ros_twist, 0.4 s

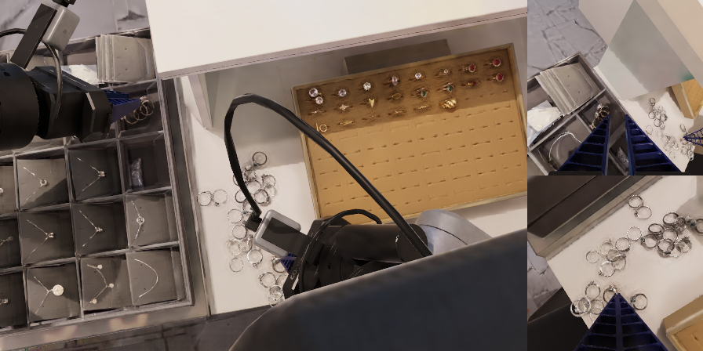R 224 -29 13, 30 43 -85, 74 -66 -7, 2. L 455 103 119, 18 -68 -72, -69 -61 40, 20. Camera 144 24 875, 22 -7 -97, -28 -96 0

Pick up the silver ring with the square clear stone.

right_twist: {linear: {x: -0.013, y: -0.016, z: 0.069}, angular: {x: 0.00, y: 0.00, z: 0.00}}
right_gripper: {position: 0.000}
left_twist: {linear: {x: 0.000, y: 0.000, z: 0.000}, angular: {x: 0.00, y: 0.00, z: 0.00}}
left_gripper: {position: 0.020}
